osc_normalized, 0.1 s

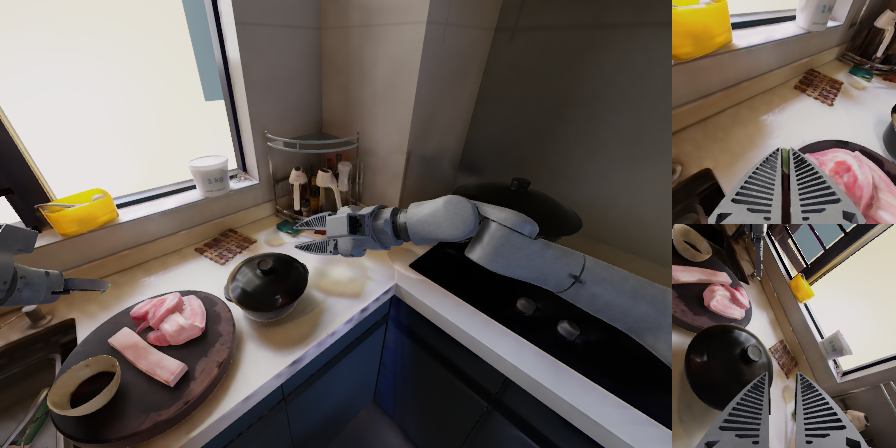R 551 97 218, 44 79 -42, 65 4 76, 34. L 477 540 135, 69 -9 -72, 0 -99 12, 7. Base. Camera 45 23 580, 84 -1 -54, 0 -100 1

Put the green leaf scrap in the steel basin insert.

[0.000, 0.000, 0.000, 0.000, 0.000, 0.000, 0.42, -0.128, 0.305, -0.225, 0.122, 0.030, 0.136, 0.91, 0.000, 0.000, -0.002]
